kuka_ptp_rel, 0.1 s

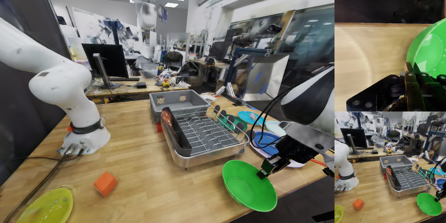R joints 9 22 13 -149 75 166 -55, 358 153 72, -2 33 -94, -2 94 33, 4. Camera 272 552 469, 80 -25 -55, -28 -96 2

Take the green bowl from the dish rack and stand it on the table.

PTP_REL {A1 -0.19, A2 0.00, A3 0.18, A4 -0.03, A5 0.05, A6 0.03, A7 -0.02}
GRIP(0.4)
